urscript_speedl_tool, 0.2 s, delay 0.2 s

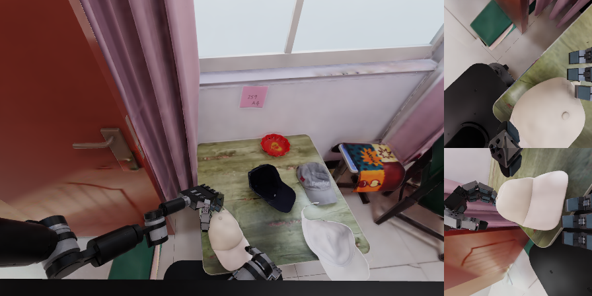R 85 944 230, -56 16 81, 44 -77 46, 103, tips -112 -46 142, -154 -164 128, -127 -184 132, -100 -202 125. L -77 936 381, -15 81 -57, -3 57 82, 114, tips -111 41 144, -160 170 115, -136 197 129, -110 216 121. Base. Camera 1077, 0 75 66, 100 0 0

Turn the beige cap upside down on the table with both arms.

speedl(in_tool([0.012, 0.029, 0.015, -0.02, 0.01, -0.01]), a=5) # right
rq_move(26) # right
set_thumb([0.000, 0.000, 0.000]) # right
set_index([-0.004, -0.003, -0.010]) # right
set_middle([-0.005, -0.004, -0.012]) # right
set_ring([0.000, 0.000, 0.000]) # right
speedl(in_tool([0.000, 0.000, 0.000, 0.00, 0.00, 0.00]), a=5) # left
rq_move(0) # left
set_thumb([0.000, 0.000, 0.000]) # left
set_index([-0.007, 0.007, -0.006]) # left
set_middle([0.000, 0.000, 0.000]) # left
set_ring([0.000, 0.000, 0.000]) # left
set_base([0.000, 0.000, 0.00])
